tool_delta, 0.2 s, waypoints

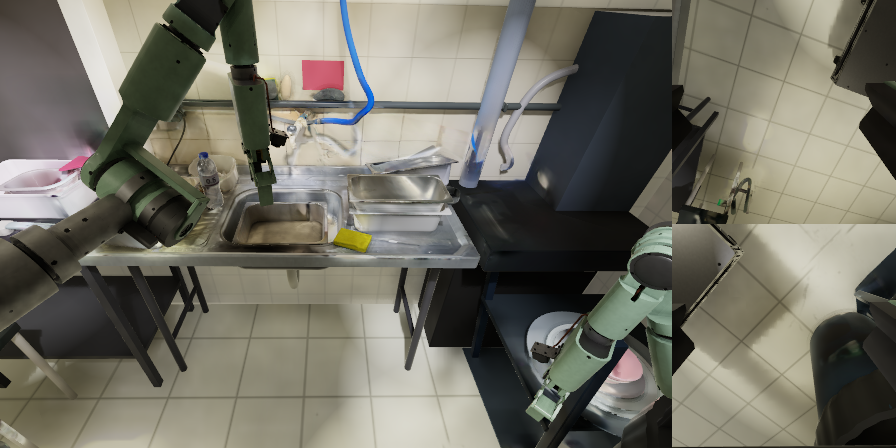R 391 603 286, -4 100 0, 70 3 71, 75. L -130 302 504, 1 100 0, 36 0 -93, 75. Base. Camera 801, 1 60 80, 100 -2 0

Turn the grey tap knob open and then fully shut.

R500500500 L500500500500500500500 B510502500
